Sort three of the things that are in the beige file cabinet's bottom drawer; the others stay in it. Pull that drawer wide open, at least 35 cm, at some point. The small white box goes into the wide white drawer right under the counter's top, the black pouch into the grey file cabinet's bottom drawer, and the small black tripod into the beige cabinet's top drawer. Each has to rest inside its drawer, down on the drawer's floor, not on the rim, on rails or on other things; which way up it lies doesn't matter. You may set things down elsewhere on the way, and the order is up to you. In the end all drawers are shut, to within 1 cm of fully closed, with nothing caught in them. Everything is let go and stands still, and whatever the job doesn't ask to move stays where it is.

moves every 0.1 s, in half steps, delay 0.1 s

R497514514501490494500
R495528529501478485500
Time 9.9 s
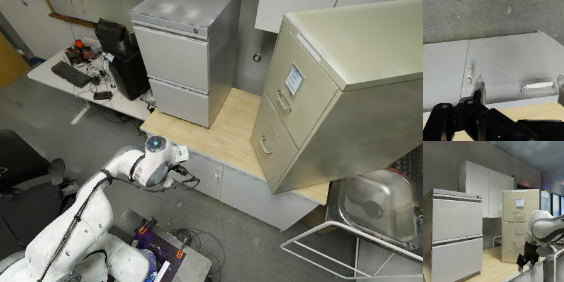C555 R454734364503597524414490551080e398647244

R490544547503466477494
R487556558501458471494
R487562563502454470491
R488562565501452467500
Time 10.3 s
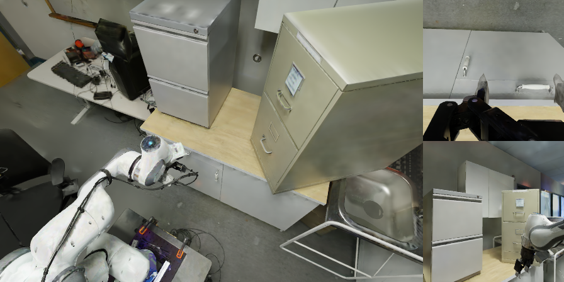C555 R452739369509596526407499538074e399646247

R490560566502450468492
R490560566502450468500
R490558566502450468493
R490558566502450468500
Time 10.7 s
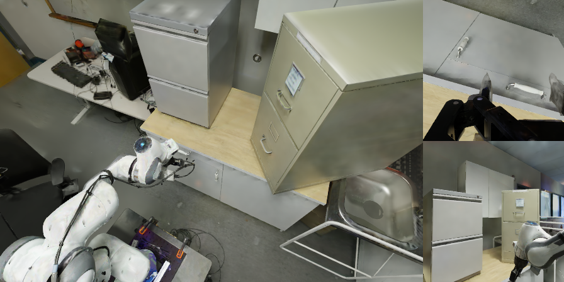C555 R450748379518594530402514515066e402644256

R490560566502450470493
R492560565502452470500
R496560567502452470493
R496560567502452470500
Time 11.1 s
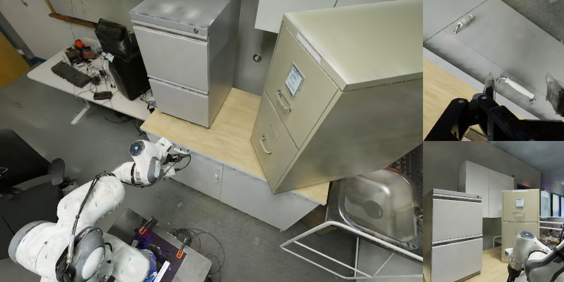C555 R447757388525590536405530491058e405643266

R492558570503454470493
R491556573505456471500
R490554580504458473493
R490554584505458476500
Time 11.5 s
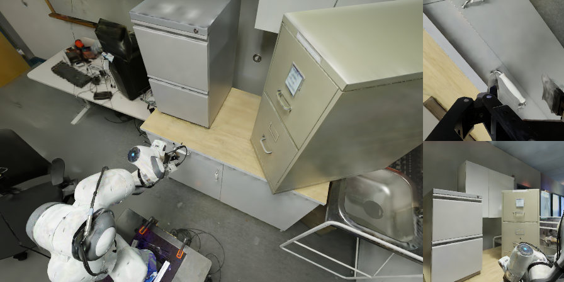C555 R446766395531585542417546469050e410644278

R489556590505456476494
R488556592505456476500
R488558592505456476493
R492556589505460476500
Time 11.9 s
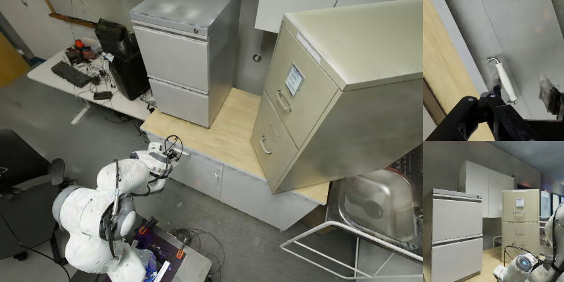C555 R444774403532580551434557451044e420647289

R492540574504472482500
R491534567506474483500
R491526563506476483500
R492522556506478483500
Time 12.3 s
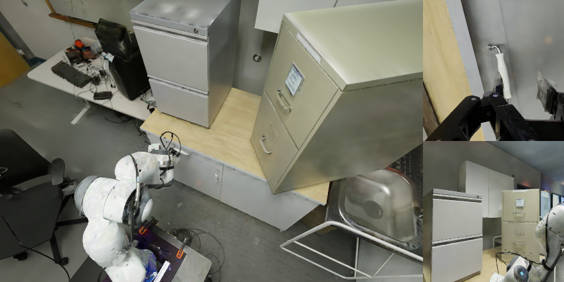C555 R443782411530577556450563441039e428651299

R493518550504482487500
R494516544505484489494
R496512540505488489494
R498508537504490491495
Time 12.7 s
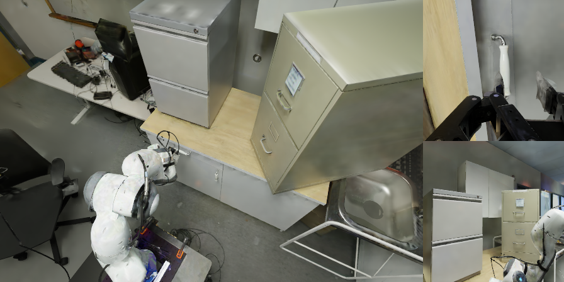C555 R441785416529575560460566437036e431654304

R497508534504490491500
R497506534504490491500
R498506532504488491500
R498504526505492494500
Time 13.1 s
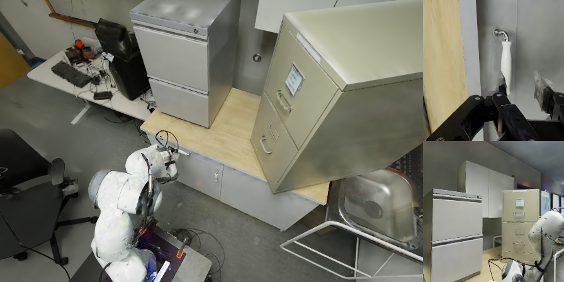C555 R441787419529573562466568435033e432656306

R500500522504496496500
R502496519
R500492518
R501492516
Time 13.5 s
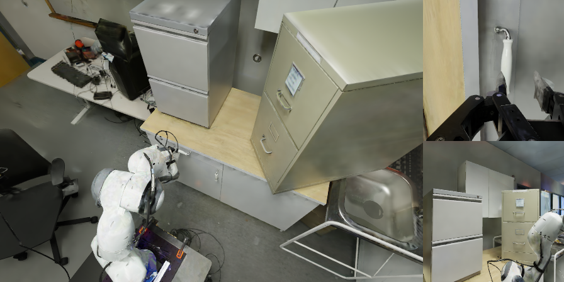C555 R441789420528573562469568434033e433657308

R501492516
R500494513
R500496509
hold
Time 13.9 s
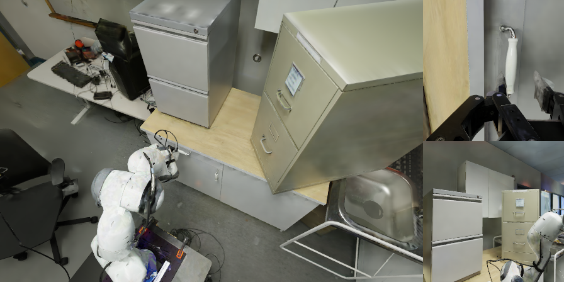C555 R441788422529572564470570435033e433657308

hold
hold
hold
hold
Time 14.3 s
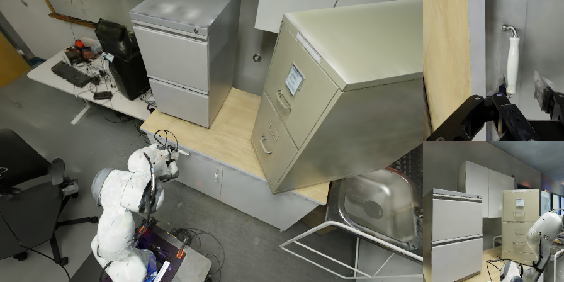C555 R441787422529571564470570435033e434658308

R508524515
R517546533
R516550535
R518564545
R520570550
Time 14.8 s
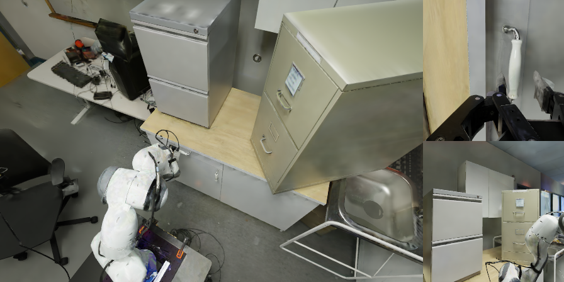C555 R443791425530571564470571436033e436661312

R522566551
R521560548
R518548540
R517538533
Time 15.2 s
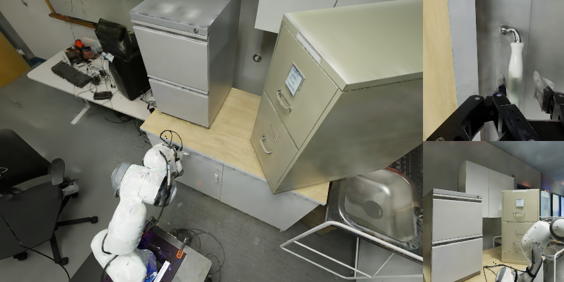C555 R445800431529571564468570437033e441668318

R512524521
R509514513497496496500
R505506507497496496466
R505502503497496496466
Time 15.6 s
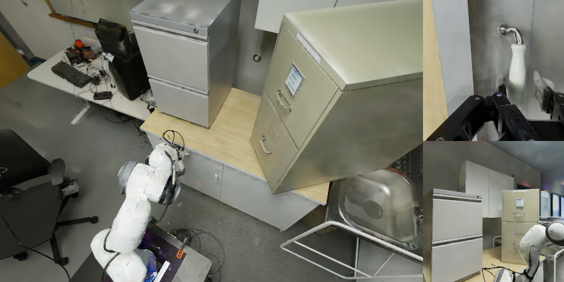C555 R446804435529571564467570437032e444673321

R506500501496496496469
R505500498496496496478
R504500497497496496487
R504500497497498496487
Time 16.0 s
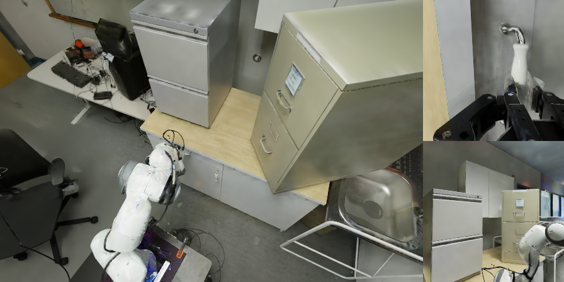C555 R446804435529571564468570436013e444673321

R504500497497498496487
R504500497
R504500497
R504500497
R504500497
R497500483
R491500469
R477500442
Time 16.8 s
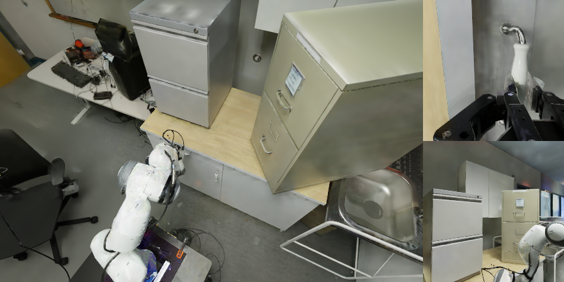C555 R446804435529571564469571436013e443673321

R465500413
R464500411
R455500391
R450500380
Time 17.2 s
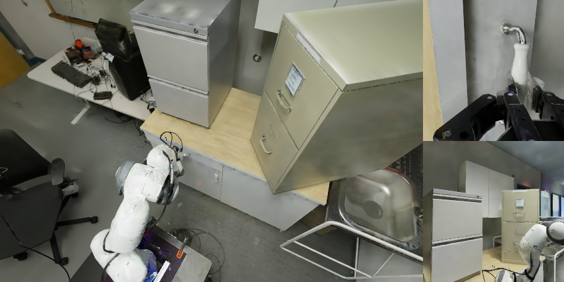C555 R445804431530570565471571436013e442671320

R445500368
R451500382
R449500377
R446500373
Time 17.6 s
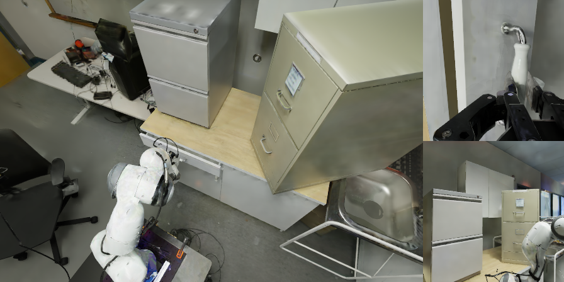C555 R440804421530570565471571436013e438665316

R443500367
R451500382
R448500379
R448500374
